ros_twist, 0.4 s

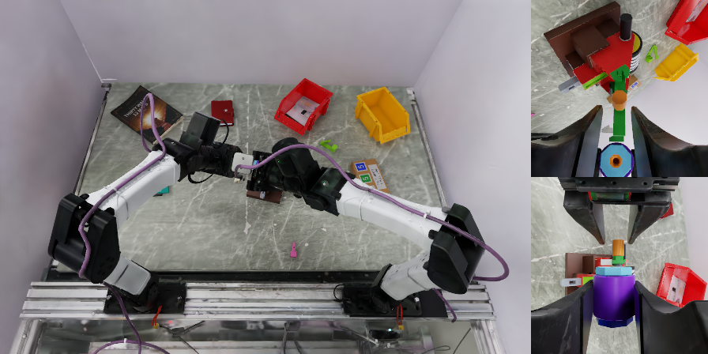R 285 15 196, 55 65 -53, 78 -17 60, 40. L 326 72 162, 50 -38 -78, 78 -19 59, 32. Camera -200 28 953, 52 -3 -85, 0 -100 3

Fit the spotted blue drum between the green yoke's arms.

right_twist: {linear: {x: 0.000, y: 0.000, z: 0.000}, angular: {x: 0.00, y: 0.01, z: 0.00}}
right_gripper: {position: 0.000}
left_twist: {linear: {x: 0.010, y: -0.016, z: -0.020}, angular: {x: 0.01, y: 0.03, z: 0.01}}
left_gripper: {position: 0.032}
